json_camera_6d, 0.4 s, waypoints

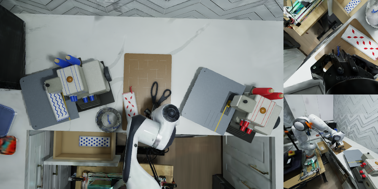R 52 142 1111, -17 22 96, -69 -72 4, 36. Camera 1147, 0 -3 -100
{"arm": {"position": [0.052, 0.142, 1.111], "rotation": [-0.701, 0.660, -0.270, -0.694, -0.719, 0.041], "gripper": 0.036}}

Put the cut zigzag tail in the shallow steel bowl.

{"arm": {"position": [0.050, 0.140, 1.111], "rotation": [-0.698, 0.659, -0.282, -0.690, -0.724, 0.016], "gripper": 0.036}}
